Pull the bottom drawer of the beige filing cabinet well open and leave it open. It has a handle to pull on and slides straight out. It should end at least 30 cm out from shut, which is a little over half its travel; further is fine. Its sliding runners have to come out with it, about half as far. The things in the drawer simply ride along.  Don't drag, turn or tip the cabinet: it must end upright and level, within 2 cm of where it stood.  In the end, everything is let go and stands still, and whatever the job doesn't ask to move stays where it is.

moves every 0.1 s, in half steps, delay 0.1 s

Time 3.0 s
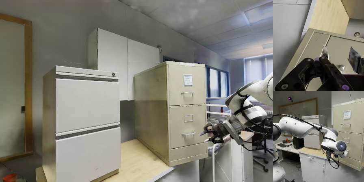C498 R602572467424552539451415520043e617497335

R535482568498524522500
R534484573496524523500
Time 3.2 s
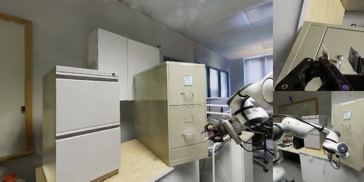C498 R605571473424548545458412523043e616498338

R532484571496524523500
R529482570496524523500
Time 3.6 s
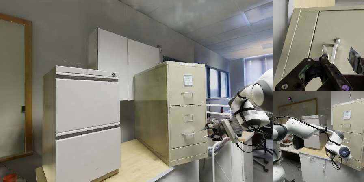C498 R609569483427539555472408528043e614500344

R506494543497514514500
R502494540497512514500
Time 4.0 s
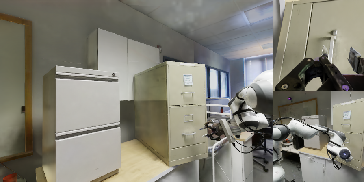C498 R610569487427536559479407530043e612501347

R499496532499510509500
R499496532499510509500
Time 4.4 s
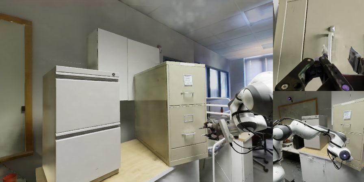C498 R610569491428532562485406531043e611502350

R500496523498508505500
R501496519499506503500
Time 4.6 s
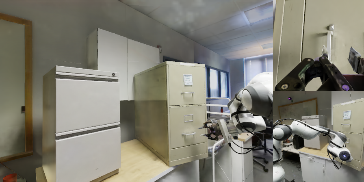C498 R609569492429531563486406531043e611502350

R502496516
R503496514
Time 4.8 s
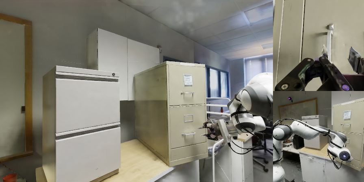C498 R609569492429531563487406531043e611502350

R503496514
R502496512
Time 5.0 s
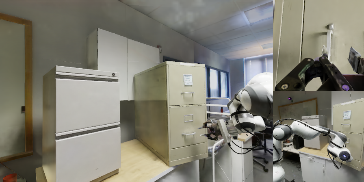C498 R610569492429531563487406531043e611502351

R502496510
R500498506
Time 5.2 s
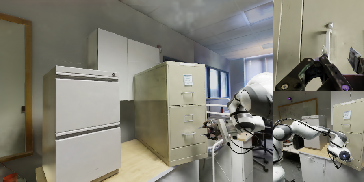C498 R610569493430531564487406532043e611502351

R501500504
hold
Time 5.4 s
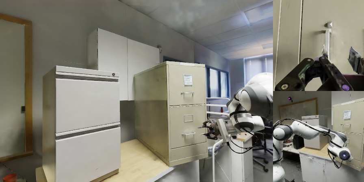C498 R609569494430531564487406532043e611502351

hold
hold
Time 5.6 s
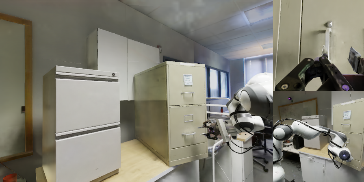C498 R610569494430531564488406532043e611502351

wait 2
R484508515
R470520528
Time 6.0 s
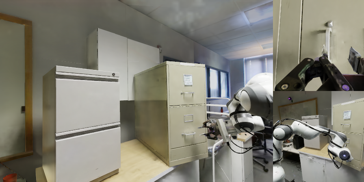C498 R609569494430531564488406532043e610503351

R458528542
R458534546
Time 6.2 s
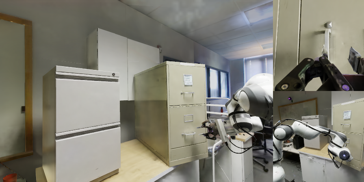C498 R607570496430530565489406532043e610503353

R463532542
R476524533
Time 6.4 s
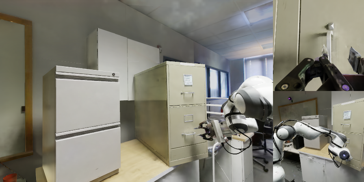C498 R604572499430530564489406532043e608504355

R482516526
R487510522
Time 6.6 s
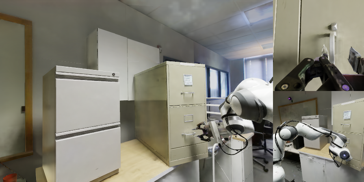C498 R601574501430531564489406533043e607506358

R486508518
R487508516
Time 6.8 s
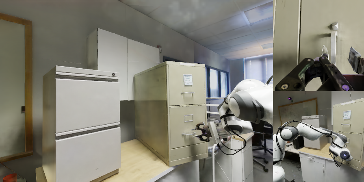C498 R600575503430531564489406533043e606507359

R487508516
R487508516
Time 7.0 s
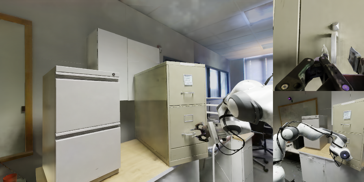C498 R599576504430531564489406533043e606507360

R487508516
R490506512
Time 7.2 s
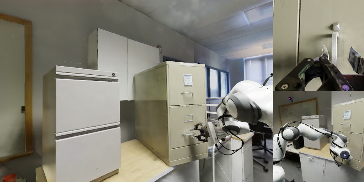C498 R599576505430531564489406533043e605508361

R492504507
R495502504
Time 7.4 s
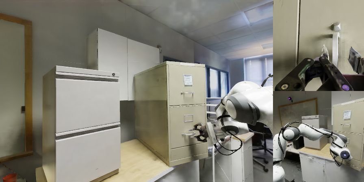C498 R598577506430531564489406533043e605508362

hold
hold
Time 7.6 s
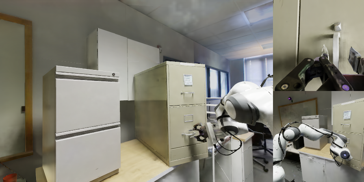C498 R598577506430531564489406533043e605508362

hold
R498498501501500497460
R498500501501500497460
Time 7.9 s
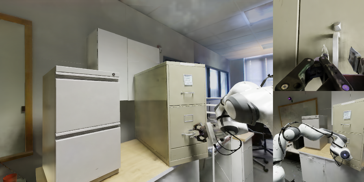C498 R598577506430531564488406533042e605508362

R499500498501500497460
R501500497501500497470
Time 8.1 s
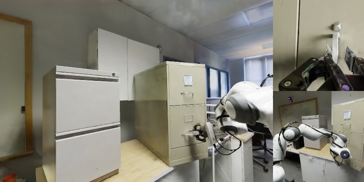C498 R597577506430531564488406533025e604508362

R500496500502500499480
R501488502503500501489
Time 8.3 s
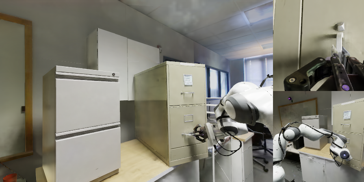C498 R597578506430532564487406533012e604509362

R501488502503500501488
R501488502503500501488
R501488502
R499488503
R501488502
R501488502
R508488482
R515488462
R526488434
R535488405
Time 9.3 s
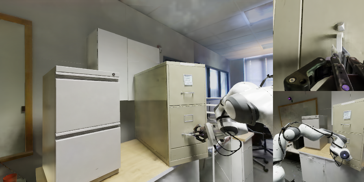C498 R597578506430532564487406533012e604508362

R541488388
R549488370
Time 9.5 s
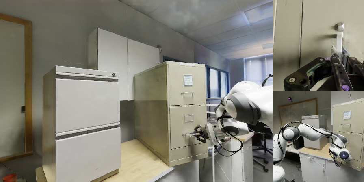C498 R599578503431532565487406532012e605507359

R555488357
R556488350
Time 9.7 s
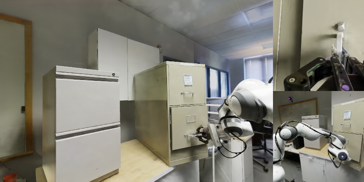C498 R601578497431532565487406532012e607504355

R548488373
R548486373
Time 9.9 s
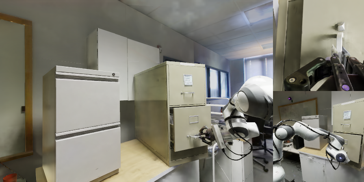C498 R604578490431532565487406532012e610502350

R548486373
R549486366
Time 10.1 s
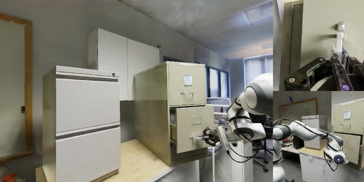C498 R606578484431532565487406532012e612500345

R543486383
R545486378
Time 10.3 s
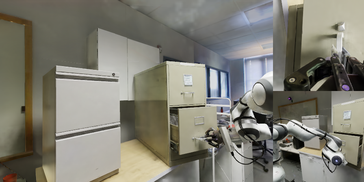C498 R608578478431533565487406533012e615499340

R547486375
R548486368
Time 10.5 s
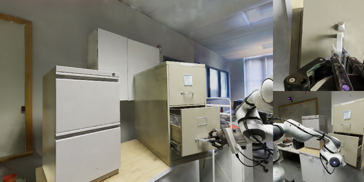C498 R610578474431533565487406533012e617498336

R542486386
R544486380
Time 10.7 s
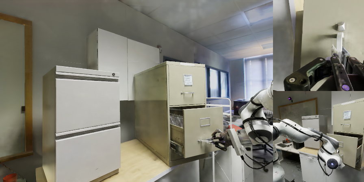C498 R612578468431533564486407533012e619497331

R545486378
R547486371
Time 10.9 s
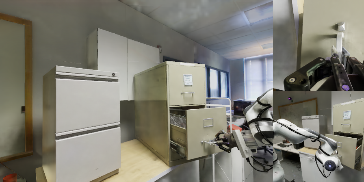C498 R615578462431533564486407533012e622497324

R541486388
R542486386
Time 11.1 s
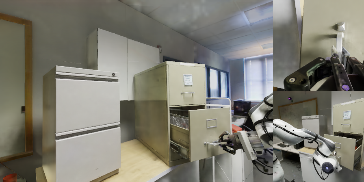C498 R616578457431533564486407533012e624497320

R543486383
R545486376
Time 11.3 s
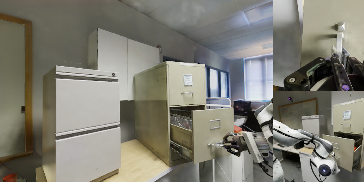C498 R619578451431533564486407533012e625497314

R539486393
R540486391
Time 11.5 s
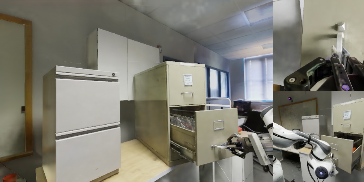C498 R621578444431533564486407533012e627498307

R539486393
R537486396
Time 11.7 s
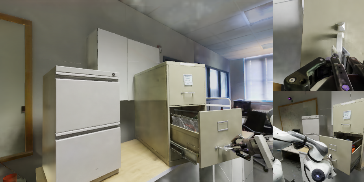C498 R623578439431533564486407533012e627499301

R536486403
R530486416
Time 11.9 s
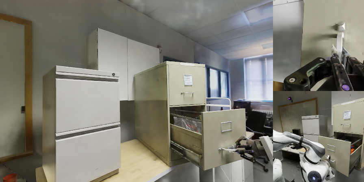C498 R625578434431533564486407533012e627500296

R525486424
R522486434
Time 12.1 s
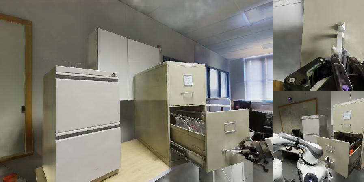C498 R627578431431533565486407533012e627501293

R520486439
R519486443
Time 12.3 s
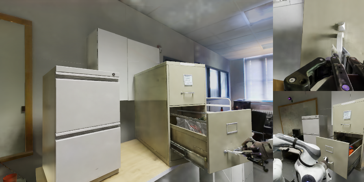C498 R627578429431533565486406532012e626502291

R518486446
R516486447
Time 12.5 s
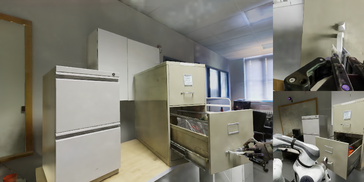C498 R628578427431533565486406532012e626502289

R516486447
R515486449
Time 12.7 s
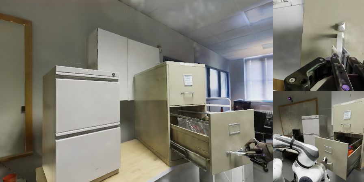C498 R629578426431533565486406532012e625503288

R514486454
R512486459
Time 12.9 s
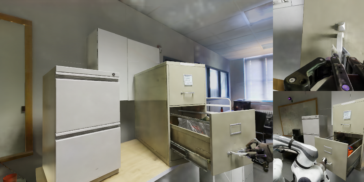C498 R629578425431533565486406532012e625503287

R510486464
R510486464
